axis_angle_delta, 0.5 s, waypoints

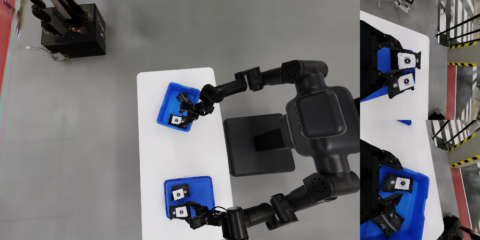R 539 -182 100, 60 1 -80, -11 -99 -10, 81. L 552 379 142, 64 0 -76, 1 -100 0, 65. Camera 559 103 1282, -2 -23 -97, -100 8 0

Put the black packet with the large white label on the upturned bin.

right position: 0.8 0.0 -3.1; rotation: -0.24 0.33 -0.92 1.0; gripper: 8.0
left position: -0.1 0.0 -0.2; rotation: 0.34 0.73 0.60 0.1; gripper: 2.5
